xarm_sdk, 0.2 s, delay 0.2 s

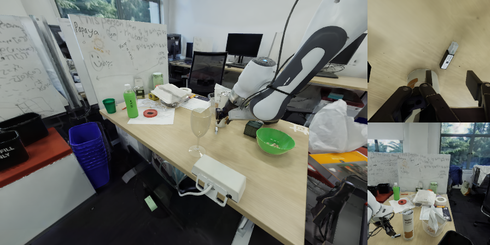R 660 -94 80, 37 -14 -92, 54 84 9, 50. Camera 327 451 451, 65 -54 -53, -63 -78 3
arm.set_servo_cartesian([660.4, -94.3, 79.7, 174.7, 23.0, 145.3])
arm.set_gripper_position(481)

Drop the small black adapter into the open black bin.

arm.set_servo_cartesian([665.8, -97.4, 79.8, 173.8, 23.5, 144.2])
arm.set_gripper_position(478)
